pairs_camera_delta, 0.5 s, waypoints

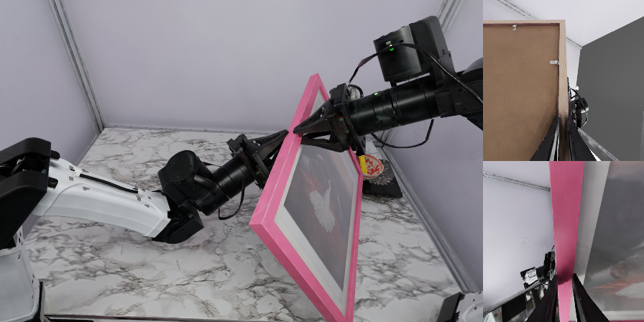R 108 -47 470, -78 21 59, 52 73 44, 20. L 77 -41 489, 79 -60 7, -52 -73 -44, 14. Camera 640, 4 -76 -65

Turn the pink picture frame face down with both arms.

R: position x=-80 y=-49 z=+33 rotation rx=+15.0 ry=-16.9 rz=+32.3 grip=-20 | L: position x=-80 y=-70 z=+23 rotation rx=+14.9 ry=-16.2 rz=+33.0 grip=-14
